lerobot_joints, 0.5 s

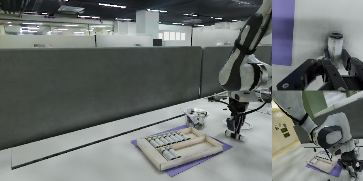R joints -23 41 -3 -120 7 159 144, 498 -261 18, 0 0 -100, 6 -100 0, 22. Camera 150 503 393, 80 -55 -23, -57 -82 -2
{"j1.pos": -23.3, "j2.pos": 40.9, "j3.pos": -3.1, "j4.pos": -119.8, "j5.pos": 6.6, "j6.pos": 159.2, "j7.pos": 144.1, "grip.pos": 27}

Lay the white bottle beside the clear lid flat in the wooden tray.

{"j1.pos": -23.2, "j2.pos": 36.1, "j3.pos": -2.4, "j4.pos": -123.2, "j5.pos": 4.9, "j6.pos": 158.0, "j7.pos": 140.6, "grip.pos": 0}
